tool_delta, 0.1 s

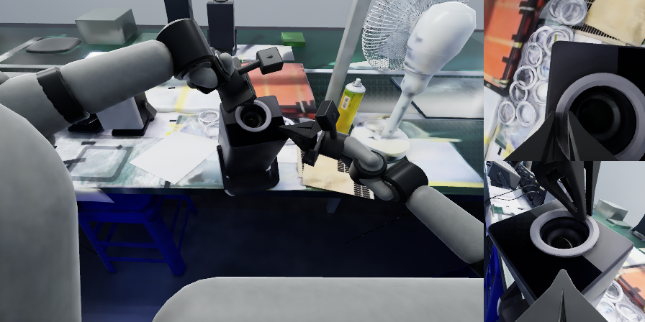R 97 341 435, -86 4 51, 47 -33 82, 0. L 15 304 498, 42 75 52, 31 42 -85, 10. Base. Camera 586, 0 72 70, 100 0 0

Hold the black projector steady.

R493498499500498502500 L500500500500500500490 B500500500
